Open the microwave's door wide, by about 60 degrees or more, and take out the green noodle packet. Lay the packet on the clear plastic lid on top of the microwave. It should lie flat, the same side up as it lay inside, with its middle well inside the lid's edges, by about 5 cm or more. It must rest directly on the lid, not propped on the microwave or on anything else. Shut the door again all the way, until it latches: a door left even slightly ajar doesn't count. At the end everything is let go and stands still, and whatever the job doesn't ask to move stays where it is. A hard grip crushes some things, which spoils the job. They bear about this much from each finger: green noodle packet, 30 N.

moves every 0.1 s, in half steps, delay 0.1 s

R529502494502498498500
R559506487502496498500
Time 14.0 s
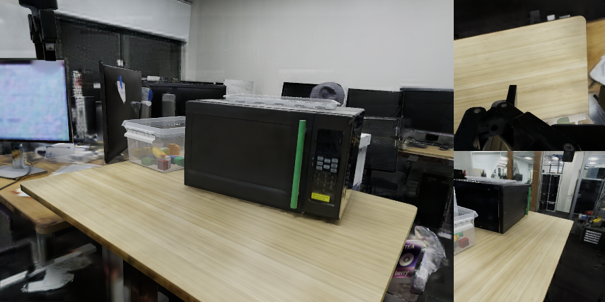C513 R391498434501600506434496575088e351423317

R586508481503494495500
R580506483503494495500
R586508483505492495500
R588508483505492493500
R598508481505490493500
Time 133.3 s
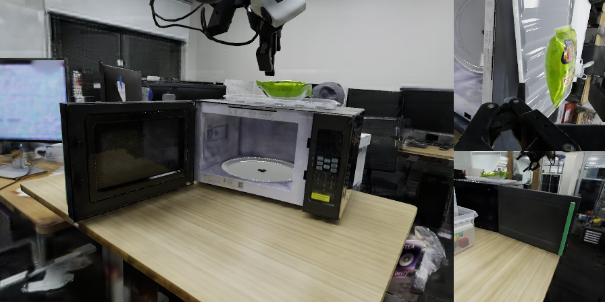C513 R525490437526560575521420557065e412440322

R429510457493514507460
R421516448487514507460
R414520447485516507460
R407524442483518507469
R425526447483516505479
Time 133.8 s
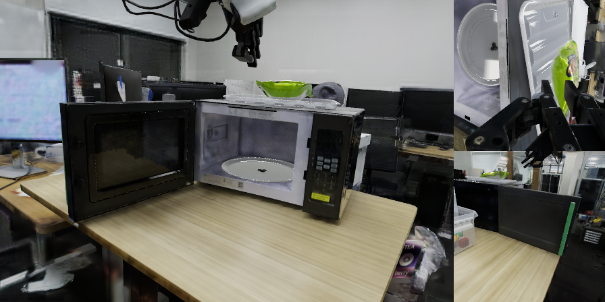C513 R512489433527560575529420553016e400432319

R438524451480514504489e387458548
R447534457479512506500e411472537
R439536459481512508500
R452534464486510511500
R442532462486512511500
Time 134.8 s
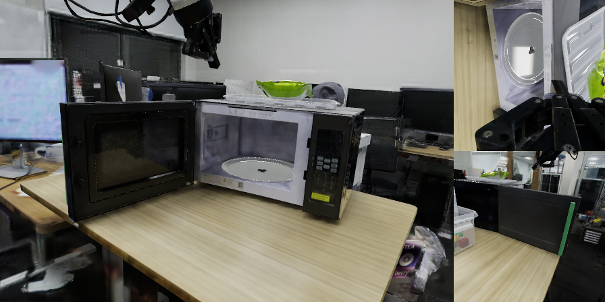C513 R490494423532572562540431560000e378424315

R416518467490510510500
R412522466488510511500
R401528464484510513500
R417526469486508513500
R415528470482508514500
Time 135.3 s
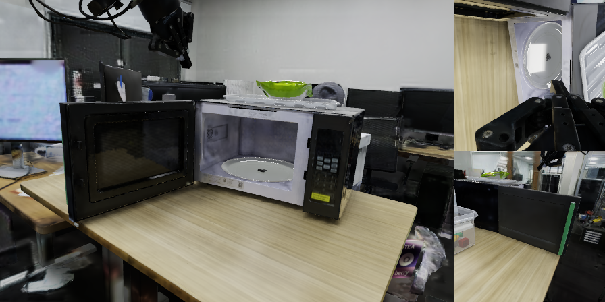C513 R475495420532577556545436563000e370424307

R410528468478508512500
R403530470476508513500
R419528473480508510500
R420526475474506511500
R418528475467506510500
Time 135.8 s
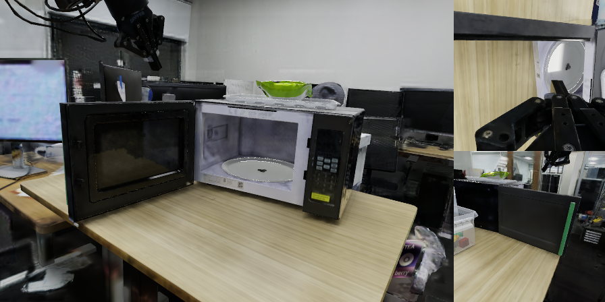C513 R459497419529583547548445569000e362425303

R414526478461506511500
R411524483457506510500
R413520484453506509500
R436514486458506506500
R439512489456506506500
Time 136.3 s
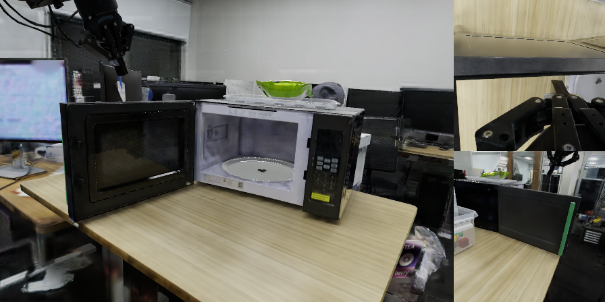C513 R440501419523593529548463580000e357425303

R439514491452506507500
R454514495458508506500e507490560
R450522504456506504500e514488573
R446530506452506505500
R460528504458506504500
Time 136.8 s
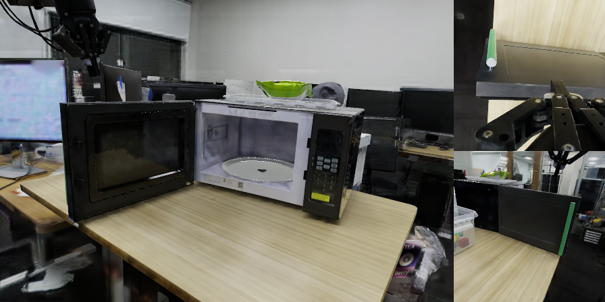C513 R425503419519598507547484587000e356424308

R484548501468508502500
R506564497478508500500
R514574489484508499500
R516560489487508498500
R516556489491508498500
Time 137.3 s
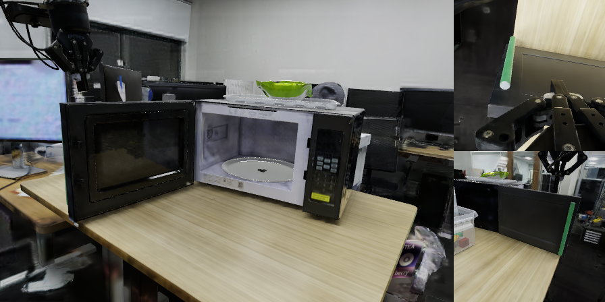C513 R419512420517598493546498589000e359423317

R518550488495508495500
R518548486495508495500
R519544484497508494500
R519538484497508496500
R520534486497508496500
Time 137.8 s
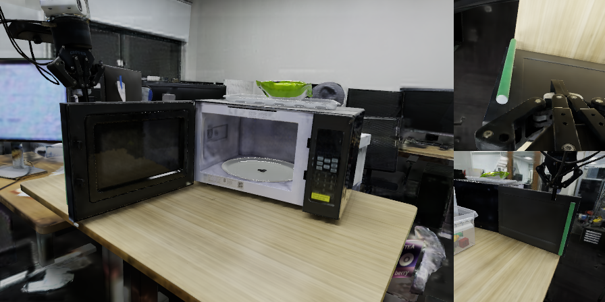C513 R419520420517598492546499589000e360423319

R520530486495508497500
R520530486495508497500
R520530486495508497500
R520528486497508496500
R520522486497508496500
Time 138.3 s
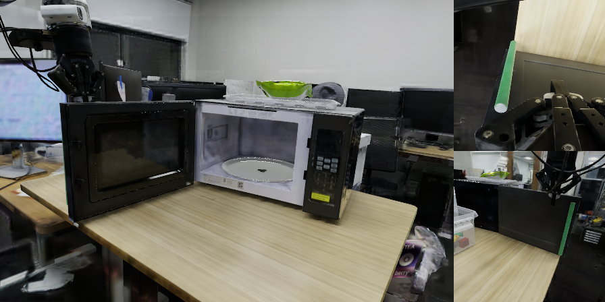C513 R420524419517598492546500589000e361423320

R520516486497508496500
R520512486497508496500
R518510488495508497500
R518510488495508497500
R514510489495506497500
